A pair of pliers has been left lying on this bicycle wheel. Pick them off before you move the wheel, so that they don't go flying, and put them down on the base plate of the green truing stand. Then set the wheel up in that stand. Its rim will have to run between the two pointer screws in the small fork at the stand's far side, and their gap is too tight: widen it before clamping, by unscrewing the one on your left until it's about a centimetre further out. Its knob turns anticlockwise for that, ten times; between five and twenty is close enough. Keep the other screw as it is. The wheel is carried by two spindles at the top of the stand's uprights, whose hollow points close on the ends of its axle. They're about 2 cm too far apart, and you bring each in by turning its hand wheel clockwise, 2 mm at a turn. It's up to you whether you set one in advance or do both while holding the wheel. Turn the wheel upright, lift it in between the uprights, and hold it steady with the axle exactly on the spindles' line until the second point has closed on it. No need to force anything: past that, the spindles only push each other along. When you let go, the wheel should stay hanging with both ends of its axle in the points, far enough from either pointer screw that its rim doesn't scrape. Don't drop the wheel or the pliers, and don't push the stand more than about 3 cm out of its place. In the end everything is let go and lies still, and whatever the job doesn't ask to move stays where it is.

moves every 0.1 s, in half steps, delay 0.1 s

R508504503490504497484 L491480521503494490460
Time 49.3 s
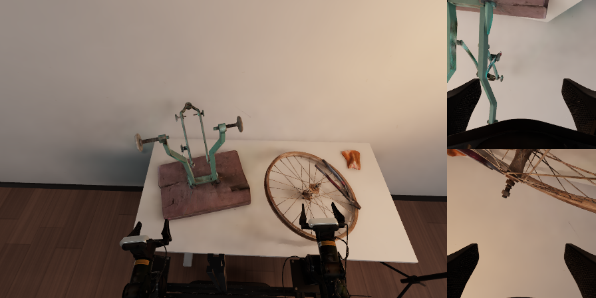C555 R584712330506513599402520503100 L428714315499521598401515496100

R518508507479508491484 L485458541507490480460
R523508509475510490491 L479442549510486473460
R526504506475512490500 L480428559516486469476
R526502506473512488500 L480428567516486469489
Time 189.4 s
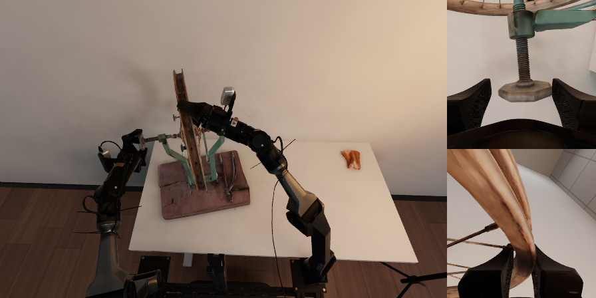C555 R466610361409472530515409460018 L424659371510527596497596473074

L481468545514496497500
L485494521516494499500
L488518503516494499500
L487526493514492499500
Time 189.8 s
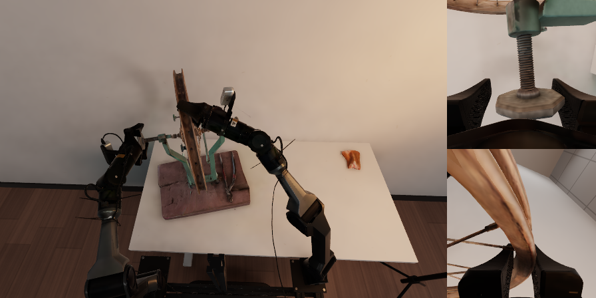C555 R466610361409472530514409460018 L423661377510525596498597475074

L499528462508496499500
L508520435504496500500
L508514439
L509516447
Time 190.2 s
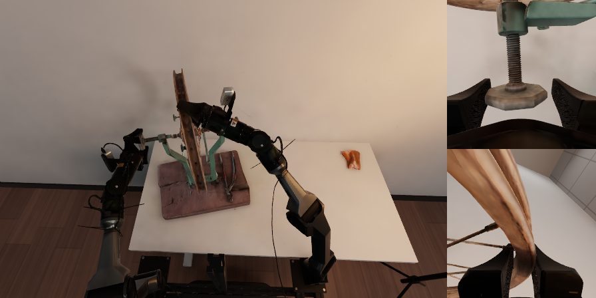C555 R466610361409472530514409460018 L423662370508519598499598481074

L509516455
L506492474
L503466492
L496454526
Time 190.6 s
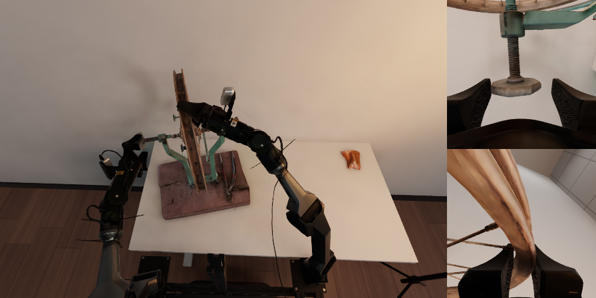C555 R466610361409472530515409460018 L424660366508521597499598479074

L487452553
L484458559
L481462553510496497500
L481464543514494499500
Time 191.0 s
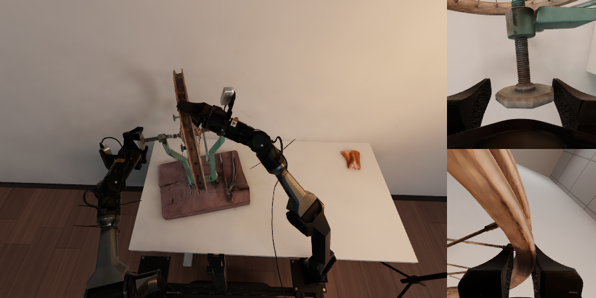C555 R466610361409472530515409460018 L424660373511529595498596471074

L485490521516494499500
L488516503516494499500
L491526493514494499500
L501528462508496499500
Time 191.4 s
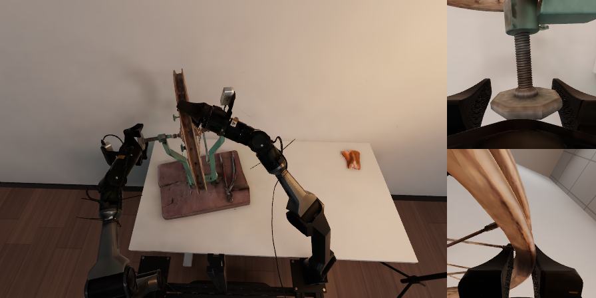C555 R466610361409472530515409460018 L423662377510525596498597475074

L508520435506496500500
L508512439
L509514447
L509514455
